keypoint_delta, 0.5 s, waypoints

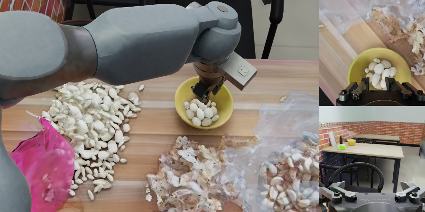R 412 636 265, -15 24 96, 99 -2 16, 103. L 121 834 463, 10 99 12, -67 15 -73, 31. Camera 945, 0 88 47, 100 0 0

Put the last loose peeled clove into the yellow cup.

L471460528499501497505499503
